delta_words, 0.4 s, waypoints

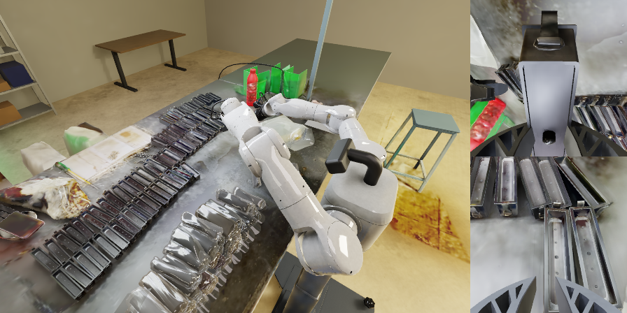R 94 734 1197, -55 67 50, 68 0 74, 15. L 6 616 954, 3 70 72, -86 38 -33, 28. Camera 819, 0 65 76, 100 0 0

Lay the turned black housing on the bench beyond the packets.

R right 0 open 1 L right 32 down 131 near 24 tipnear 17 cw 3 tipleft 14 close 28
